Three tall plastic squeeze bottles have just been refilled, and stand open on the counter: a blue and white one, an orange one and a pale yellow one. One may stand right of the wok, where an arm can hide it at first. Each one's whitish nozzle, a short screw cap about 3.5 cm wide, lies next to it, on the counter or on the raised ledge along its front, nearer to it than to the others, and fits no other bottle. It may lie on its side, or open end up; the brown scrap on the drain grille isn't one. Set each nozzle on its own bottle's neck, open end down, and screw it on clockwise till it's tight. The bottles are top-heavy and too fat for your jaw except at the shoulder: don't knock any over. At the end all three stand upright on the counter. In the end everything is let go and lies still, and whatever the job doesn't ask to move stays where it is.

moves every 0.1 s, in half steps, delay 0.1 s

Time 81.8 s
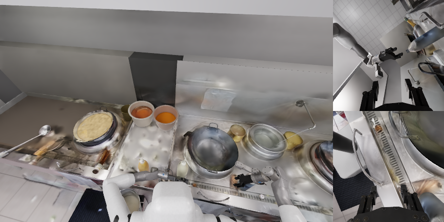C545 R622759328457589511553515583047e633685245 L539762330595491471523583550051e412732315

R563506477478524490500
R549508482482518493500
R547510478482518493500
R560510475478524490500
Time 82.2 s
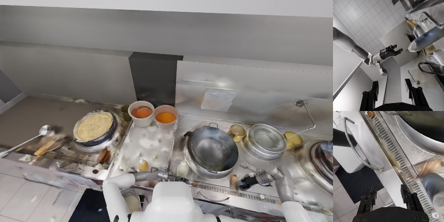C545 R633760324463593505566523571047e633678249 L539762330595491471523583550051e412732315

R545506480484516493500
R545512479484516493500
R559514478480524490500
R541508483484518493500
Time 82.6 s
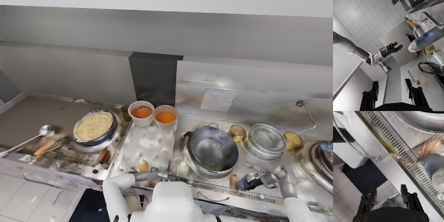C545 R642761321468595499576526560047e632674253 L539762330595491471523583550051e412732315

R541512483486518493500
R559518480481526490500
R542514485486518493500
R540520484489518494500
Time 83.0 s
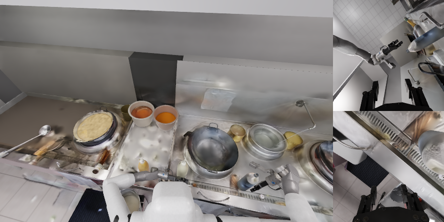C545 R652763318473596493585527545047e632672258 L539762330595491471523583550051e412732315

R554526483488526490500
R542522487490520492500
R539526492493520493500e501506524
R553534489492528491500e504514528
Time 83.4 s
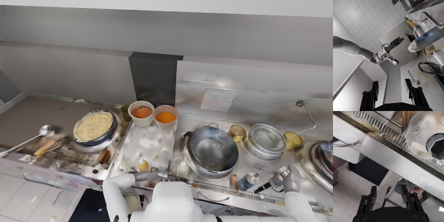C545 R661768316477597491592525530047e633675262 L539762330595491471523583550051e412732315

R547530482492522491500
R541536490496520491500
R548544496498526488500
R542542495498524492500
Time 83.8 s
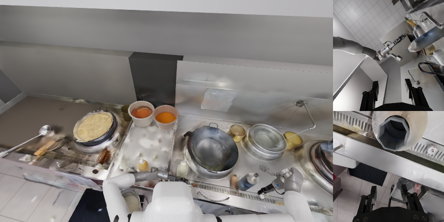C545 R671775314482598490597519513047e634679265 L539762330595491471523583550051e412732315

R540544498504522491500e504528509
R543552501506524489500e504530507
R543548491500520490500
R538554494504522491500
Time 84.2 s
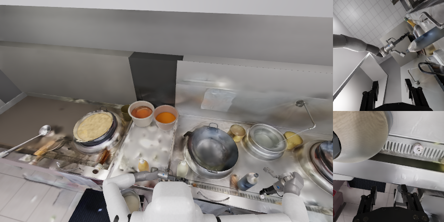C545 R680785316488599497599511495047e635687267 L539762330595491471523583550051e412732315

R542560493505524487500
R535552491504520489500
R535552493506518489500
R538558498509522484500
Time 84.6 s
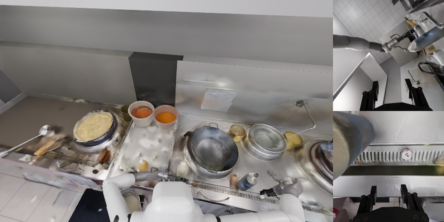C545 R688795317497600506598504479047e635690270 L539762330595491471523583550051e412732315

R529550492506518489500
R521544494506514491500
R526542497508514488500
R520540496506514491500
